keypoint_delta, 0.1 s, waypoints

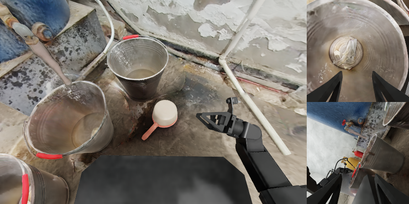R 169 454 201, -94 -15 31, -2 92 39, 56. L -555 456 -84, 14 93 34, 96 -22 19, 50. Base. Camera 823, -1 87 50, 100 1 0

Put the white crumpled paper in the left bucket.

R500500499501495499500503503 L500498499 B500500500
